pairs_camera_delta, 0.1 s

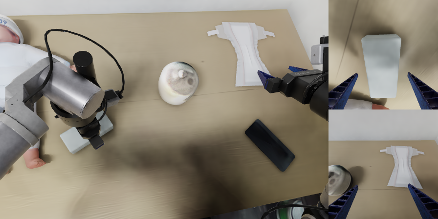R 317 -112 600, -27 -56 78, 96 -16 22, 103. L -236 59 651, -15 34 93, 60 78 -19, 103. Camera 709, 16 -34 -93

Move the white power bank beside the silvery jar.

L: position x=-2 y=+4 z=+8 rotation rx=-0.1 ry=-0.2 rz=-0.1
